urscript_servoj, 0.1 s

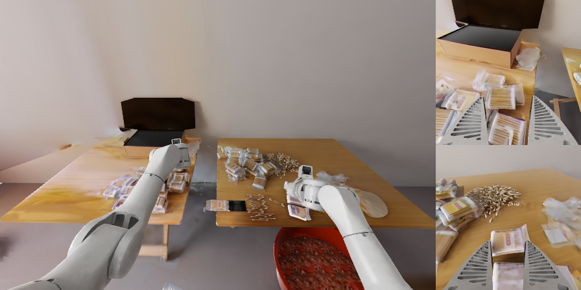R joints -41 -15 -1 -102 40 -56 -37, 673 -335 35, 74 -22 -64, -29 -96 -1, 67. L joints 14 4 13 -70 -38 49 42, 799 237 85, 73 22 -64, 29 -96 0, 94. Base. Camera 42 27 634, 87 1 -50, 0 -100 0
servoj([-0.7129, -0.2548, -0.0216, -1.7848, 0.7057, -0.9693, -0.6522]) # right
rq_move(112) # right
servoj([0.2357, 0.0780, 0.2211, -1.2258, -0.6631, 0.8467, 0.7360]) # left
rq_move(55) # left
set_base([0.000, 0.000, 0.0000])

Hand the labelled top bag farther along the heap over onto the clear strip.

servoj([-0.7145, -0.2568, -0.0216, -1.7826, 0.7046, -0.9654, -0.6490]) # right
rq_move(152) # right
servoj([0.2350, 0.0817, 0.2211, -1.2217, -0.6626, 0.8467, 0.7305]) # left
rq_move(51) # left
